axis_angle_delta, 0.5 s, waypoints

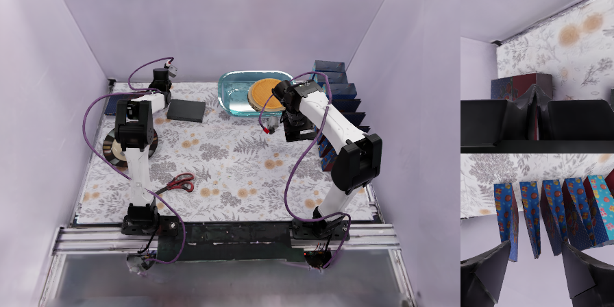R 313 -259 195, 18 -33 -93, 98 8 16, 69. L 586 382 77, 78 38 -49, -3 -77 -64, 2. Camera -220 27 942, 49 0 -87, 2 -100 1

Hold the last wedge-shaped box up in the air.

right gripper: 6.9
left position: -0.4 1.2 9.3; rotation: -0.99 -0.15 0.03 9.9; gripper: 0.0
